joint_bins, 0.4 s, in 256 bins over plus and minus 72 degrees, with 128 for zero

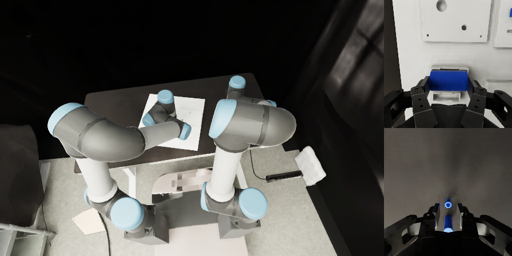R joints -196 -73 116 -133 -90 -4, 528 -265 67, 0 0 -100, -22 -98 0, 28. L joints -215 -74 120 -136 -90 -112, 479 81 56, 0 0 -100, 98 -21 0, 55. Camera -170 -14 1076, 53 -2 -85, -7 -100 -2

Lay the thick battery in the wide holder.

128 128 128 128 128 128 82 128 130 128 126 128 128 44
